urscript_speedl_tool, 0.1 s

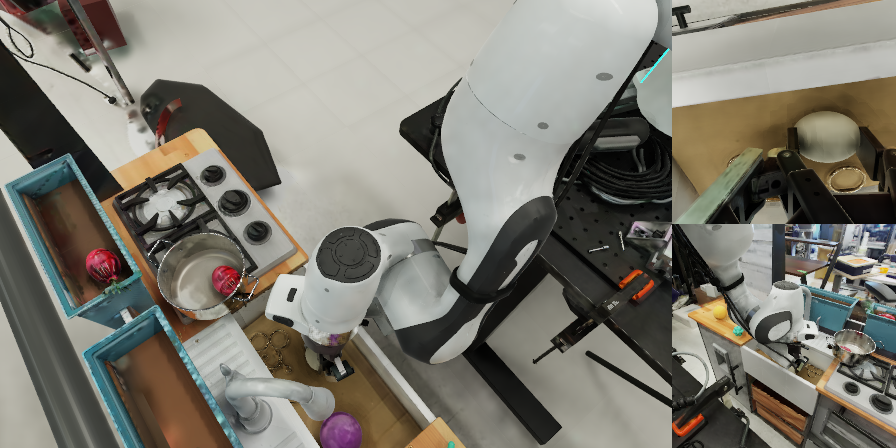R -30 773 198, -13 99 -7, 49 1 -87, 47. Camera 815, 0 86 51, 100 0 0

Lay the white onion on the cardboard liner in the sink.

speedl(in_tool([0.000, 0.000, 0.000, 0.00, 0.00, 0.00]), a=5)
rq_move(219)
